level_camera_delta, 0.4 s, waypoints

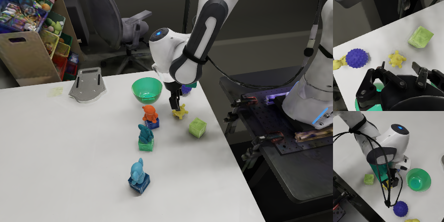R 56 639 632, 24 97 7, -16 11 -98, 87. Camera 726, 0 74 67, 100 0 0

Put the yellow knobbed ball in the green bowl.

R506557503497498500501
